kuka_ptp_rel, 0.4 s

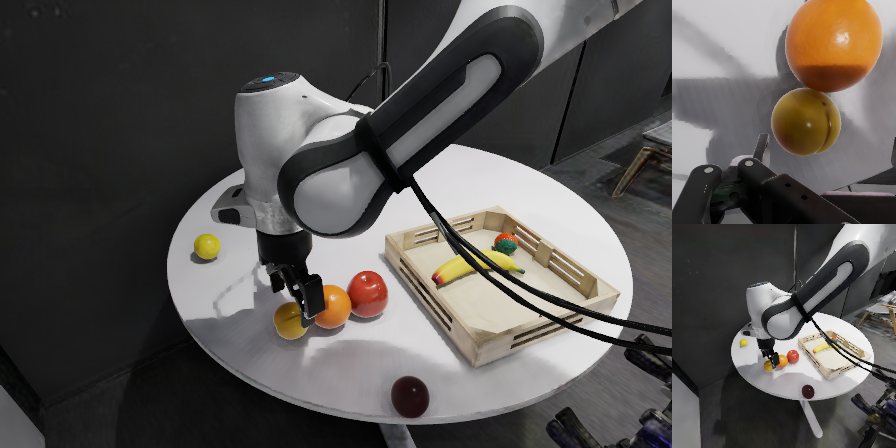R joints 10 51 25 -87 -26 133 -46, 615 352 74, 1 1 -100, -100 -2 -1, 88. Camera 199 536 531, 69 -45 -56, -56 -82 -3

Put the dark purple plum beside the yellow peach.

PTP_REL {A1 -2.56, A2 -7.50, A3 1.23, A4 -13.61, A5 0.17, A6 6.43, A7 1.98}
